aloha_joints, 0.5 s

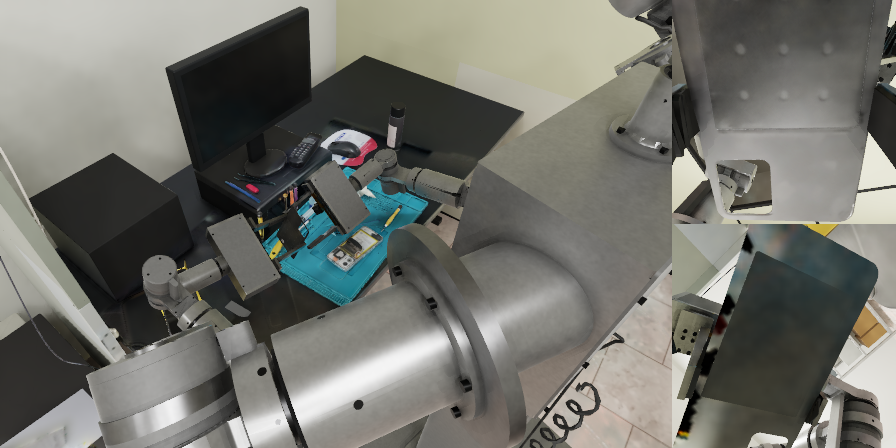R joints 128 -100 -66 -43 50 82 32, 472 75 170, -7 98 -19, -66 -18 -73, 96. L joints 56 107 -119 -87 -51 104 -82, 443 120 210, 0 -100 -9, 91 -4 42, 72. Camera -153 475 958, 53 -44 -72, -63 -78 1
[0.984, 1.861, -2.077, -1.512, -0.897, 1.816, -1.425, 0.75, 2.241, -1.750, -1.154, -0.753, 0.876, 1.424, 0.563, 0.99]

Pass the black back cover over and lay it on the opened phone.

[0.984, 1.861, -2.077, -1.512, -0.897, 1.816, -1.425, 0.72, 2.153, -1.799, -0.966, -0.680, 1.042, 1.453, 0.711, 1.00]
